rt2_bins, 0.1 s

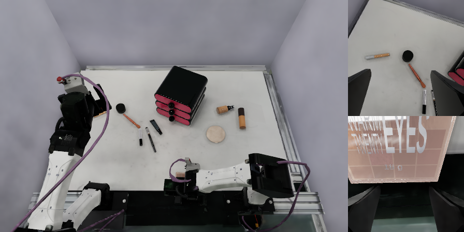R 5 -57 15, 13 -3 -99, -5 -100 3, 68. L 309 313 319, 92 20 -33, 25 -96 14, 88. Camera -147 7 965, 51 0 -86, 0 -100 0

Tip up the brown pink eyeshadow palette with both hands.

0 136 129 128 128 128 121 60 128 128 128 128 128 128 0
